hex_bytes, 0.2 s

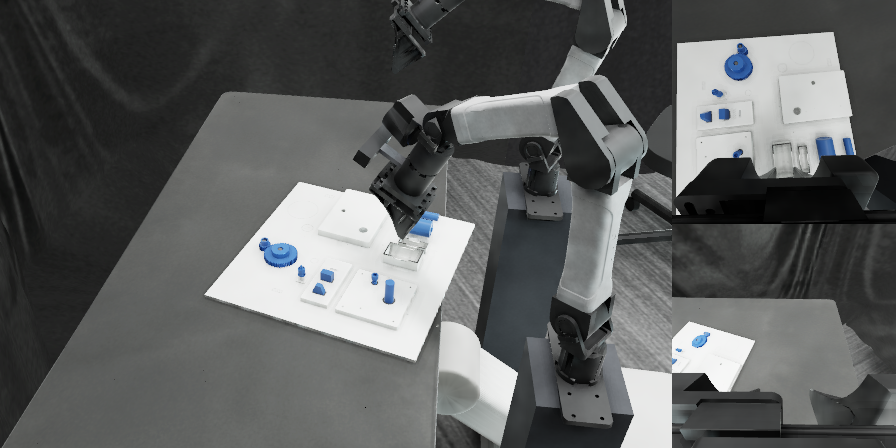R 130 600 1353, -74 67 5, 10 4 99, 74. L 125 749 971, -37 90 23, 48 -3 88, 26. Camera 829, 0 61 80, 100 0 0

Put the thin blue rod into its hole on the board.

8008008008008008000007C68FA80581576E7DEA37
